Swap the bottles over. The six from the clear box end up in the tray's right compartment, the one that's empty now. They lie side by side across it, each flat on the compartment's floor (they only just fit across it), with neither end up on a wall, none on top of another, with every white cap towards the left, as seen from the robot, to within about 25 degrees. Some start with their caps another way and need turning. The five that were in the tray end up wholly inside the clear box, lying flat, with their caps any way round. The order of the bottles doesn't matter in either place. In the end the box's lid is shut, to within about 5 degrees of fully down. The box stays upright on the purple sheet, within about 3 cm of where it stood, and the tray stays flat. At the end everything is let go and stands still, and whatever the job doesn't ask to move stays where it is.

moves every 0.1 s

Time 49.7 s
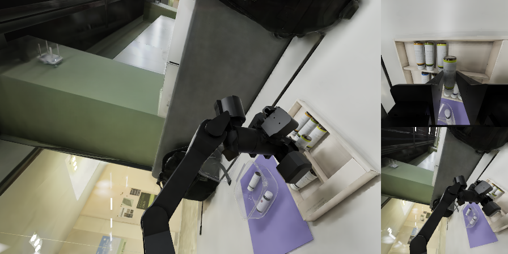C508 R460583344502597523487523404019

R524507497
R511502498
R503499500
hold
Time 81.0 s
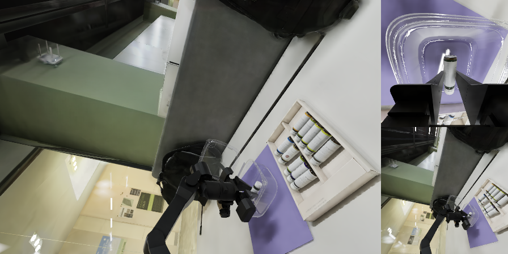C508 R395588361499598520495480598020

R501467494
R509471492499513502500
R517478489498525505500
R527485487498537507500
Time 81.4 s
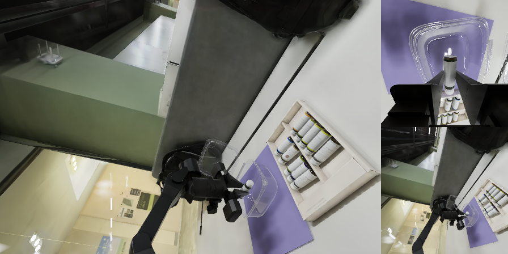C508 R399576358500598519517482597020

R530490485498541508500
R533495484497547508500
R534498484497550509500
R536502484498552509500
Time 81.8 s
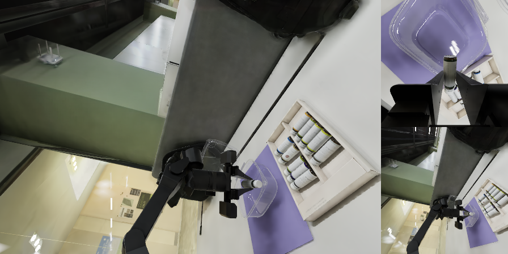C508 R411574354502599514568488572020

R537505484499553509500
R538506483499554509500
R538506483499556509500
R538508484499556509500
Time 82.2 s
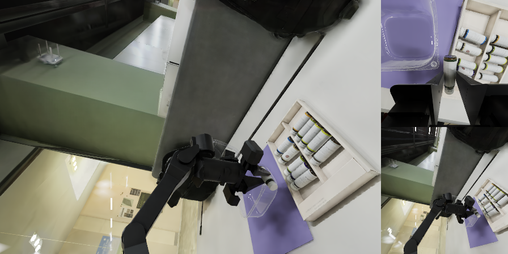C508 R429576347502599510600499496020

R537508484499555508500
R537509484499555507500
R537509483499554507500
R536510484499553506500
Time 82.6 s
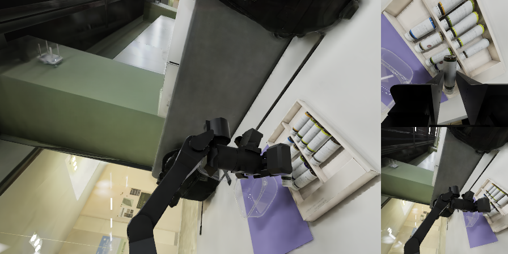C508 R446580340501600507569505428020

R535509484499552505500
R534508485499550505500
R532507486499547504500
R526506488499539503500
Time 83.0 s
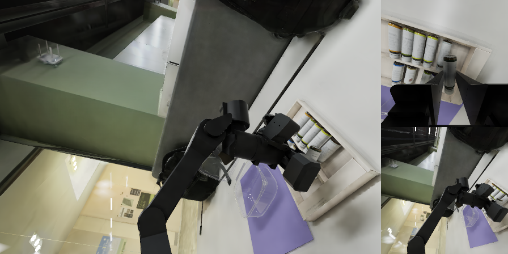C508 R460584332500600504508504400020

R522505491499531502500
R512503496500518501500
R505501498500508501500
hold
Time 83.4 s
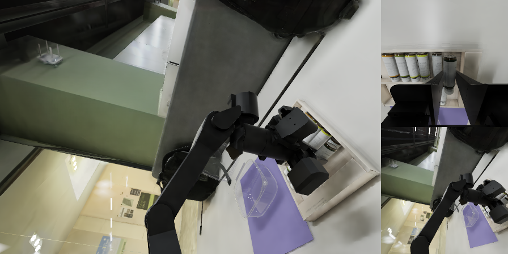C508 R464585330500600503485503401020

hold
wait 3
R500502500
R499502500500501499500
R499507500
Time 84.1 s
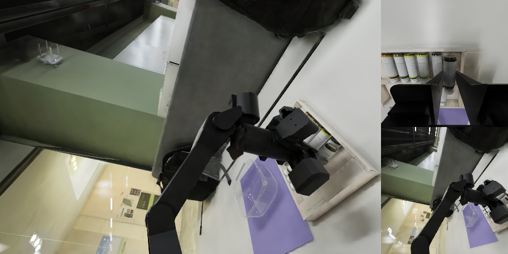C508 R464586329500600503485503401020

R499511500
R500510501
R500510500
R500507500
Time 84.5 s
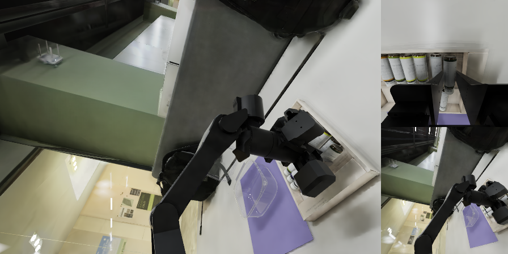C508 R464589330500600503484503401020

R500504499
hold
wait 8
R501507501
R500514501
